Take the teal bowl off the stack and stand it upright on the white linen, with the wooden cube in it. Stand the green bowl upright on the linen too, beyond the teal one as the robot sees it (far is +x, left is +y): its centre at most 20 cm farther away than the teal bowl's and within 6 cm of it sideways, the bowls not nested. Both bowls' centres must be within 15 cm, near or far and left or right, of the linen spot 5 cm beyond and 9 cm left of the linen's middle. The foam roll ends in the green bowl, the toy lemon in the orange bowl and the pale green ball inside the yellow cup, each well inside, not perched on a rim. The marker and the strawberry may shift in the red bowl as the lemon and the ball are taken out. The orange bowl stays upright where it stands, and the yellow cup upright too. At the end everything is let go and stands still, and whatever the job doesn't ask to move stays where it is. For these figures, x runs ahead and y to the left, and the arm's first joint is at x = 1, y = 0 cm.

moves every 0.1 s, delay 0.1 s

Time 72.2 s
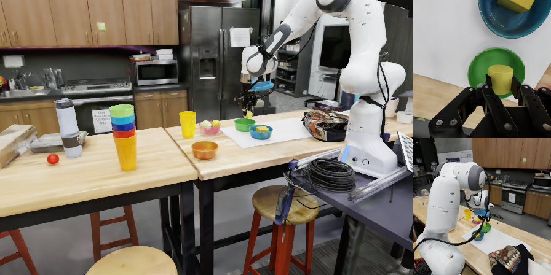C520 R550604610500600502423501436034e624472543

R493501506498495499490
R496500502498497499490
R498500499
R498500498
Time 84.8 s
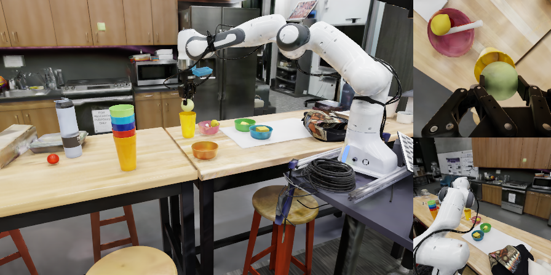C520 R473584592500600500454499411053e583509545

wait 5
R499510502
R499521504
R498528504
R497531504
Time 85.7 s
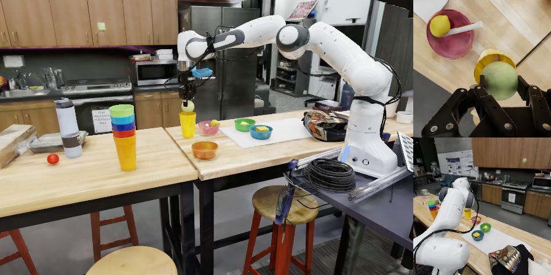C520 R473587592501600499454500411053e583511545

R495528503
R495523502
R496514502
R497506502
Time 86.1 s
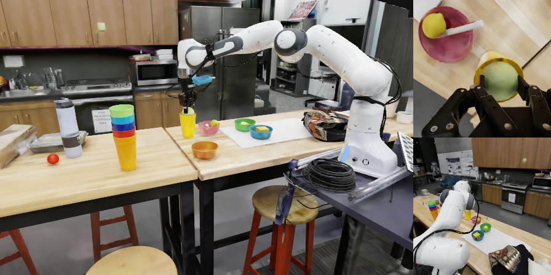C520 R473595592501600498453499412053e582514546

R497501502
R497500502
R497500502
R497500502
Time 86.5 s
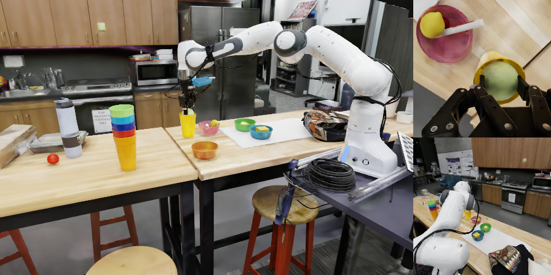C520 R473597592501600498453499412052e582515546

hold
hold
hold
R502501500
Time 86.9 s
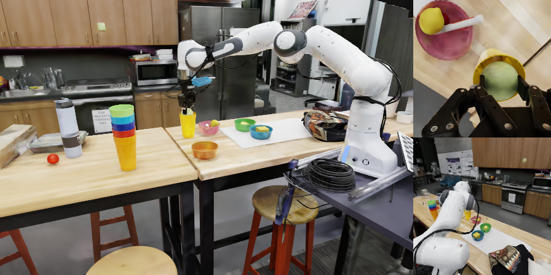C520 R472596593499600499454499411052e582515546

R503501500
R503500500
R502499500
R502497500
